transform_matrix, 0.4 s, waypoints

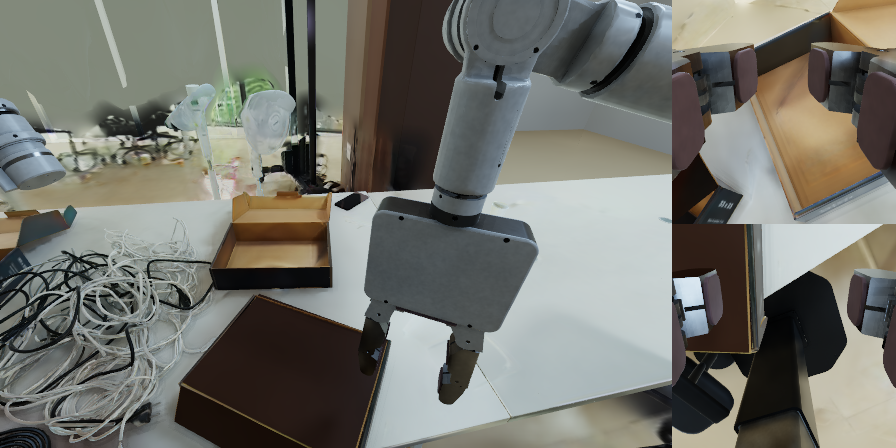R 300 -132 182, 0 0 -100, -40 -92 0, 101. L 544 888 251, 1 84 -54, 95 -18 -26, 48. Base. Camera 54 -5 609, 84 -4 -54, -2 -100 3
right matrix: 0.916 -0.401 -0.005 0.300 -0.401 -0.916 0.000 -0.132 -0.004 0.002 -1.000 0.182; gripper: 0.101
left matrix: 0.320 0.947 0.010 0.544 0.510 -0.181 0.841 0.888 0.799 -0.264 -0.541 0.251; gripper: 0.048
base: 0.000 0.000 0.000

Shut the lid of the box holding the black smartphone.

right matrix: 0.917 -0.400 -0.004 0.300 -0.400 -0.917 -0.001 -0.132 -0.003 0.003 -1.000 0.182
left matrix: 0.504 0.822 0.265 0.584 0.550 -0.542 0.635 0.955 0.666 -0.175 -0.725 0.232; gripper: 0.016
